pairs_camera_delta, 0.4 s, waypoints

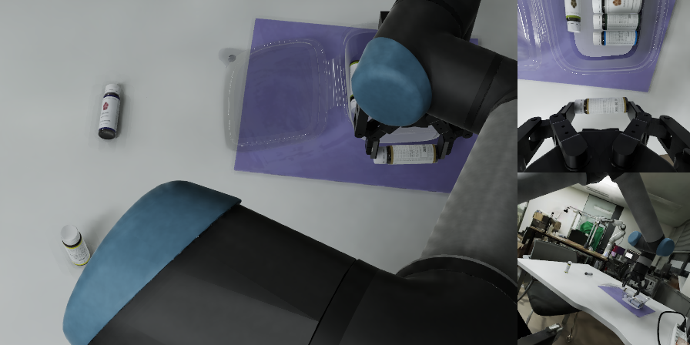R 184 -29 1050, 0 60 80, 100 0 0, 75. Camera 1007, 0 -48 -88

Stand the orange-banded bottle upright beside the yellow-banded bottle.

position x=-3 y=+60 z=+25 rotation rx=+3.2 ry=+0.1 rz=+0.2 grip=-40
